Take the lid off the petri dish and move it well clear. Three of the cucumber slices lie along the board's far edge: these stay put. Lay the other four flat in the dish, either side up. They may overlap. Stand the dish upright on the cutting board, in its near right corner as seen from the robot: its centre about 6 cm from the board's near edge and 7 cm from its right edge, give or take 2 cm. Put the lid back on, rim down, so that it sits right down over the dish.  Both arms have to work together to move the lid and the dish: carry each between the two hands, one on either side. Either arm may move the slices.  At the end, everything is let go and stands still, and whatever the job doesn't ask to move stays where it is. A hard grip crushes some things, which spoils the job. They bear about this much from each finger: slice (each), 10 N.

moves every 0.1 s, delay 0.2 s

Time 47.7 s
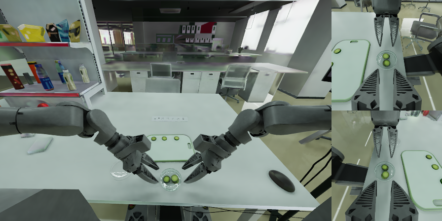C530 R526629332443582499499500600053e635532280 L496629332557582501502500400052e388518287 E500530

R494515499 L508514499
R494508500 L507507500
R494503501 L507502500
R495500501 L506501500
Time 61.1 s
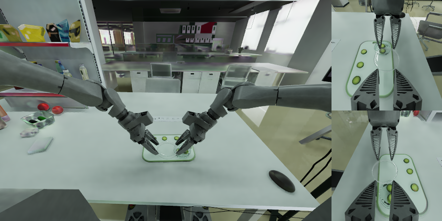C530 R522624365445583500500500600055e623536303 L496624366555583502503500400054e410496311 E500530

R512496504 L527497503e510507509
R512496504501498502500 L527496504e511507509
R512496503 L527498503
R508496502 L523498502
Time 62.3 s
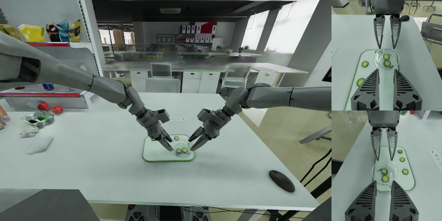C530 R540624372444583500501500600055e626536298 L514624372555583502503501400054e423499320 E500530

R497498498 L513495498
R495498497 L510496497
R494498496 L509495497
R494497497 L509495497
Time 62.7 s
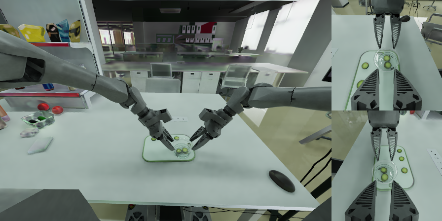C530 R541624372444583500501500600055e627536298 L515625372555584502503501400054e424499321 E500530

R494497497 L509495497
R494498497 L509495497
R494498497 L509495497
R494497497 L509495497
R495502495 L510497495
R495507493 L510500493
R495511493 L510505493
R494511494 L509507494499501497500
R494508496 L509505496499502497500
R494507497 L509503497
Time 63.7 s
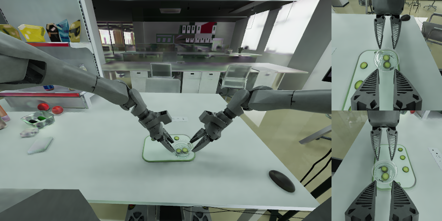C530 R542627371444583500501500600055e627537297 L516627371555584502503500400054e424501321 E500530

R493506496 L509503497
R493506496 L509503497
R493503497 L509500497
R493503497 L509500497
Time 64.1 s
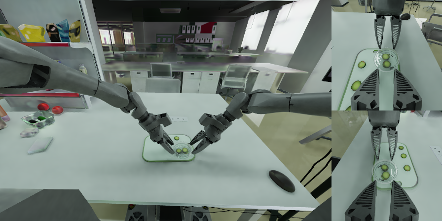C530 R542630371444583500501500600055e626538297 L516630371555583501503499400054e425503322 E500530

R493504497 L509500498
R494503497 L509500498
R494502497 L509499498
R493500497 L509497498
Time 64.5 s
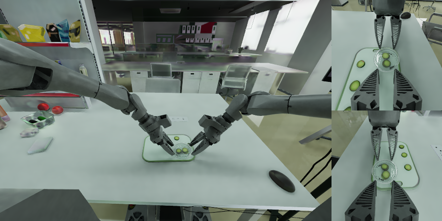C530 R542632371444583500501500600055e626539297 L516632371555583501503499400054e425504323 E500530

R493499497 L508496498
R493499497 L508496498
R493499497 L509496498
R493498497 L509495498
R494498498 L509495498
R494498498 L509495498
R493498497 L509495498
R493498497 L509495497
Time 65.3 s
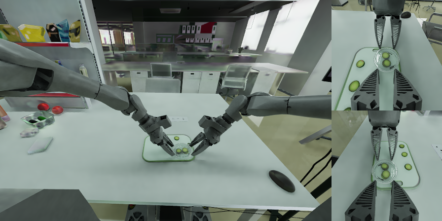C530 R542633371444583500501500600055e626539297 L516633371555583501503499400054e426505323 E500530

R494498497 L509495497
R498499499 L502497499
R502500501 L496500501
R506499501 L492498501
R510498500 L488498500
R511494500 L487495500
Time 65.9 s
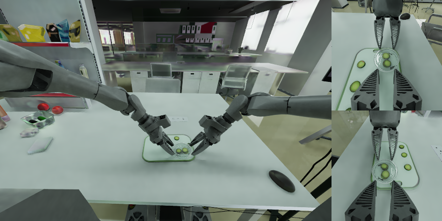C530 R542633371443582500499500600055e626539297 L516632372557582501502499400054e425505323 E500530

R511491501 L490491499
R514479499501500499526 L487480496501500501526
R517469495501500499526 L482472492501500501526
R520464494501500500516 L479467491500500501515
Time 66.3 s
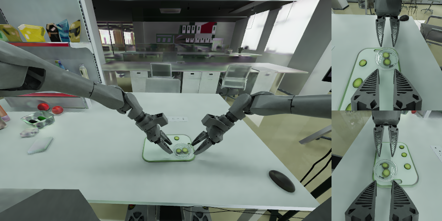C530 R545630370442582499499501600059e627538296 L513629371558581501502499400059e422503321 E500530

R521465493 L479466490
R517474495 L483475493e479489482
R512482498 L488484496e484495487
R507492500 L492496497
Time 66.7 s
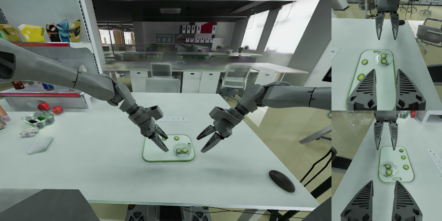C530 R550619367442581498499501600079e631534291 L507618368558581500502499400078e415496315 E500530

R504497501 L494500498
R503499501 L496502499
R503499502 L496502499
R503500502 L496503499
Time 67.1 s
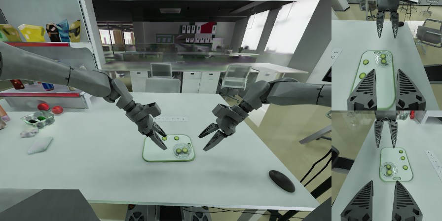C530 R552614366442581499499501600079e632533288 L505613367558581501502500400078e411495312 E500530

R503500502 L496503499
R503500501 L497502499
R502500501 L498501499
hold
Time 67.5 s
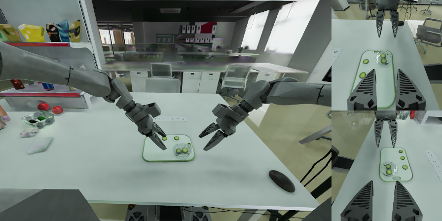C530 R553614366442582499499500600079e632533288 L505613367558582501502500400079e411495312 E500530

hold
hold
hold
hold
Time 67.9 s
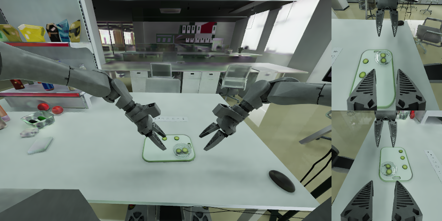C530 R553614366442582499499500600079e632533288 L504614366557582501502500400079e411495311 E500530

hold
hold
hold
hold
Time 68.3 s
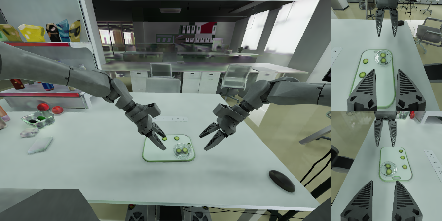C530 R553614366442582499499500600079e632533288 L504614366557582501502500400079e411495311 E500530

hold
hold
hold
hold
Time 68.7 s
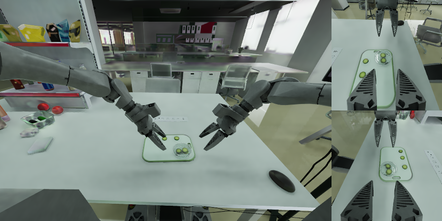C530 R553614366442582499499500600079e632533288 L504614366557582501502500400079e411495311 E500530

done
